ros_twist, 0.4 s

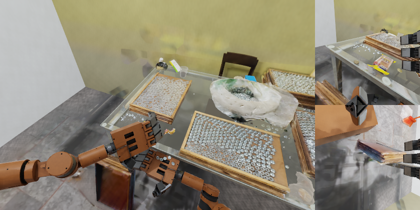R 393 31 -174, -13 -2 -99, -96 -24 13, 114, tips -129 -30 147, -226 -161 108, -203 -193 105, -176 -221 95. L 519 114 30, 58 48 -66, 82 -35 46, 115, tips -132 40 142, -208 171 108, -183 201 107, -152 224 100. Base. Camera 85 2 649, 74 0 -67, -1 -100 0

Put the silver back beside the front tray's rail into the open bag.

right_twist: {linear: {x: 0.000, y: 0.000, z: 0.000}, angular: {x: 0.00, y: 0.00, z: 0.00}}
right_gripper: {position: 0.114}
right_thumb: {thumb_x: 0.000, thumb_y: 0.000, thumb_z: 0.000}
right_index: {index_x: 0.000, index_y: 0.000, index_z: 0.000}
right_middle: {middle_x: 0.000, middle_y: 0.000, middle_z: 0.000}
right_ring: {ring_x: 0.000, ring_y: 0.000, ring_z: 0.000}
left_twist: {linear: {x: 0.007, y: -0.003, z: -0.008}, angular: {x: 0.00, y: 0.00, z: 0.00}}
left_gripper: {position: 0.114}
left_thumb: {thumb_x: 0.000, thumb_y: 0.000, thumb_z: 0.000}
left_index: {index_x: 0.000, index_y: 0.000, index_z: 0.000}
left_middle: {middle_x: 0.000, middle_y: 0.000, middle_z: 0.000}
left_ring: {ring_x: 0.000, ring_y: 0.000, ring_z: 0.000}
cmd_vel: {linear: {x: 0.000, y: 0.000}, angular: {z: 0.000}}
